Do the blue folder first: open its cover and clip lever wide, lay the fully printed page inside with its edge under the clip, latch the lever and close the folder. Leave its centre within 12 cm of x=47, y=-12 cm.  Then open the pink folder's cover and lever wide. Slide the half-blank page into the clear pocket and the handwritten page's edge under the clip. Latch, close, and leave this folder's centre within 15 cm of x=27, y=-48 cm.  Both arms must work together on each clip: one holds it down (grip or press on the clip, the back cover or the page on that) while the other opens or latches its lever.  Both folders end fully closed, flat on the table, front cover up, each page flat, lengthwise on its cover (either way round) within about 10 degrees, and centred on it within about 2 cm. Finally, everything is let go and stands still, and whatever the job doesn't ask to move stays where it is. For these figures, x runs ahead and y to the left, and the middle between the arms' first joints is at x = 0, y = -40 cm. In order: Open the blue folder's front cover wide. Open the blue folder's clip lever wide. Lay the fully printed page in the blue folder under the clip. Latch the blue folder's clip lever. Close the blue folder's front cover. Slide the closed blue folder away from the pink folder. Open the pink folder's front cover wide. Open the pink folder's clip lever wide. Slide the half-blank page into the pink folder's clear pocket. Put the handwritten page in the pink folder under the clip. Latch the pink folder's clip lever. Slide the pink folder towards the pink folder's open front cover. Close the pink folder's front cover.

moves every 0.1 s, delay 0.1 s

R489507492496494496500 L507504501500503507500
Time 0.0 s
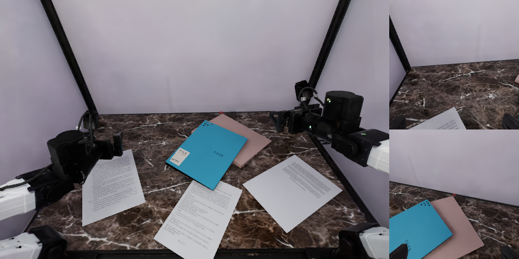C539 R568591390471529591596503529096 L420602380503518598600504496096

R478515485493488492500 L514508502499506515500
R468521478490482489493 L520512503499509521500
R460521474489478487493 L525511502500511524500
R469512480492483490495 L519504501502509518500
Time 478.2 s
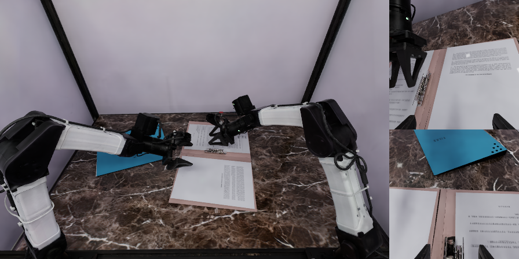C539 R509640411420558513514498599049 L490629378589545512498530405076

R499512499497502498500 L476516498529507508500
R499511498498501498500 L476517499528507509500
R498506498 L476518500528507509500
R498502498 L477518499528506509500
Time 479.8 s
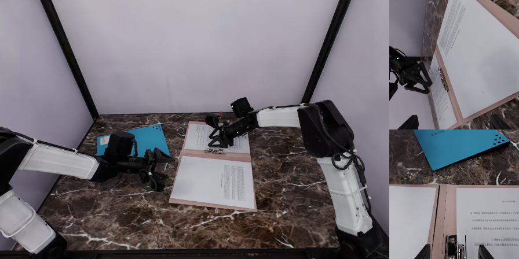C539 R509644410421560512516500599049 L472635368586545525463588470072

L486519502509500507500
L488518504508500506500
L490516505505499505500
L492514506502498504500
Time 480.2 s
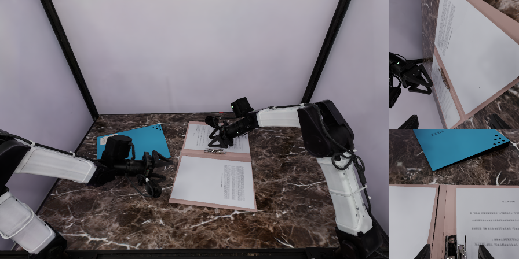C539 R509644410421560513516500599049 L470637367585545526459589480072

L493513506500497503500
L493514506498496503500
L493514506498496503500
L494514505497496503500
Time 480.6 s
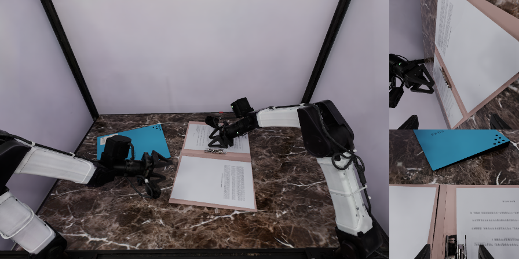C539 R509644410421560512516500599049 L470637367585545528459589483072

L496513503497498503500
L498511500497499502500
L499508499
L499503499
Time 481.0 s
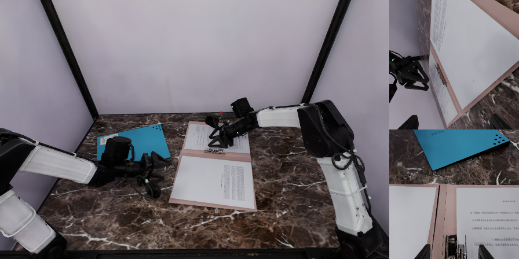C539 R509644410421560512516500599049 L468639368583547529457588481072

hold
hold
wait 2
R503510500
R504518500
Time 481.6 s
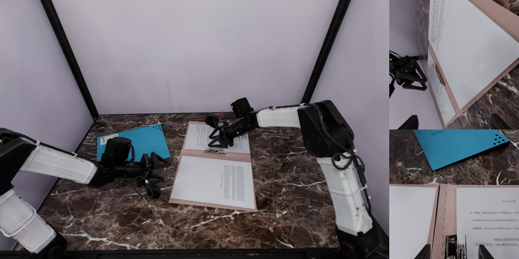C539 R509644410421560513516500599049 L468640368583547529457588480072

R506523500
R505524501
R505522503
R504519503
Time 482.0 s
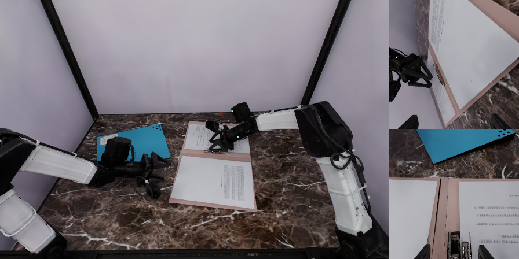C539 R509649409421561512515500599049 L468640368583547529457588480072

R503515503
R503513503
R503513503
R503514503
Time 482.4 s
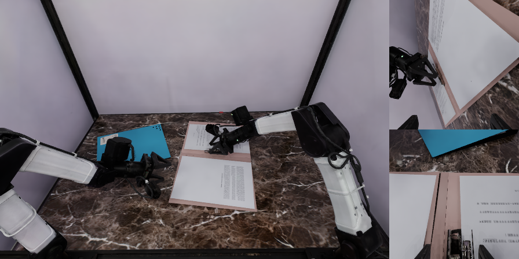C539 R509653409421561512515500599049 L468640368583547529457588480072

R503514503
R504512502
R504509502
R504506502
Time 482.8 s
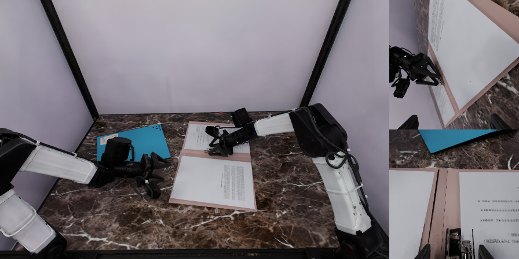C539 R509655409421560512515499599049 L468640368583547529457588480072

R504505502
R504505502
R504505502
R504505502
R503504502
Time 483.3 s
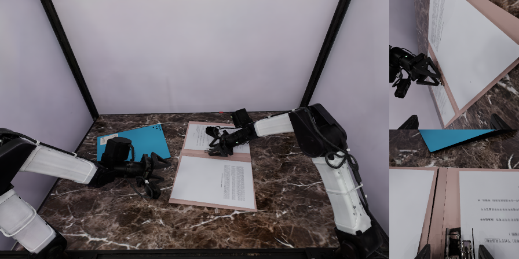C539 R509656409421561512515499599049 L468640368583547528457588480072

R502501501
hold
hold
hold
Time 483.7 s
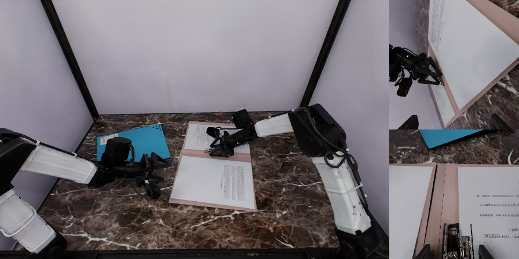C539 R510657410421560512515500599049 L468640368583547528457588480072

hold
R499499500500500500481
R500499500500500500481
R499499500500500500487
hold
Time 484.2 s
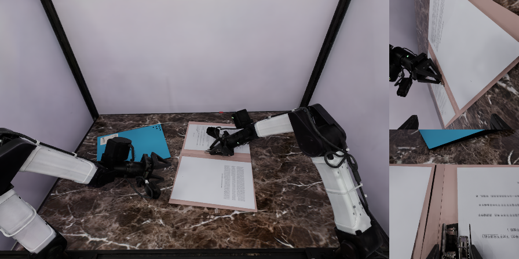C539 R510657410421560512515500599031 L468640368583547528457588480072

hold
hold
R499499500500500500485
R500499500500500500485
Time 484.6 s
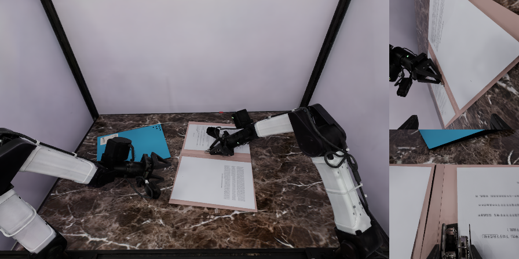C539 R510657410421560512515500599029 L468640368583547528457588480072

R500499500500500500487
R500499500500500500488
R500499500499500500488
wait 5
R500492500
R500486500
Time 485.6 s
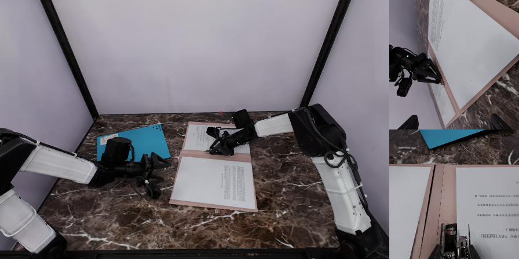C539 R510657410421560512515500599028 L468640368583547528457588480072

R499479500
R499474500
R500475500
R500477500
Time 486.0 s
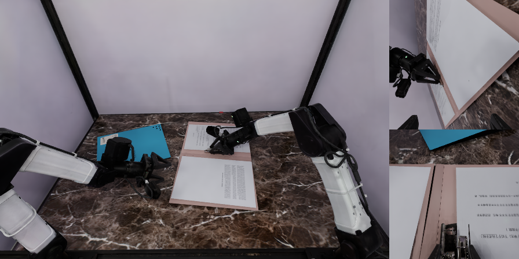C539 R510656410422561511515501599028 L468640368583547528457588480072

R500478500
R500479500
R500479500
R499479501
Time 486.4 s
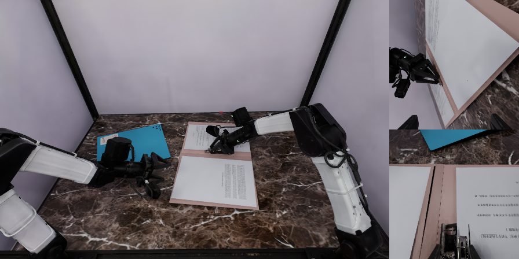C539 R510655409422562510514502599028 L468640368583547528457588480072

R499482502503501502490
R498485504504501503490
R497489505504500502490
R498495504503500502490
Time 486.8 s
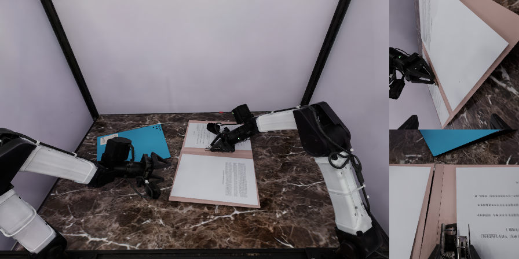C539 R511651409422562510515503599028 L468640368583547528457588480072

R498501503
R498502502
R499503501
R500504500
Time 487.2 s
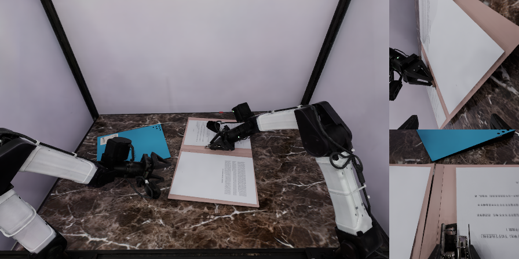C539 R510649410421560512515500599028 L468640368583547529457588480072

R500505498
R501505498
R501505497
R500505498
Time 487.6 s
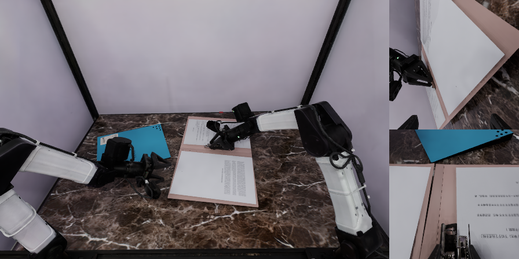C539 R510649410421560513515499599028 L468640368583547529457588480072

R500505498
R500504499
R500504499
R500504499
R500504499
R500504499
R500504499
R500503499 L506509504
R500503499 L511518508
R500503499 L516522512
R500503499 L519524514
